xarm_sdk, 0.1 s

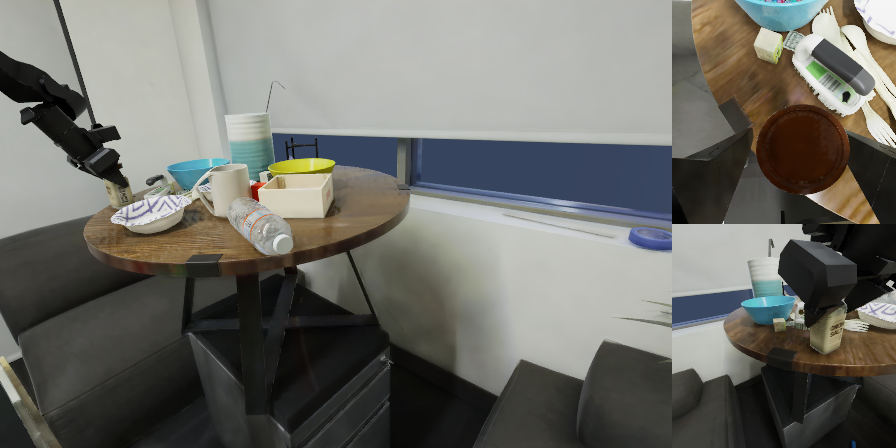R 390 282 64, 49 -3 -87, -6 -100 0, 75. Camera 76 -619 230, 74 56 -36, 59 -81 -5
arm.set_servo_cartesian([389.8, 282.2, 64.1, 179.9, -29.5, -3.6])
arm.set_gripper_position(743)

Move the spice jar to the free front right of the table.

arm.set_servo_cartesian([389.8, 282.2, 64.2, 179.9, -29.5, -3.6])
arm.set_gripper_position(352)
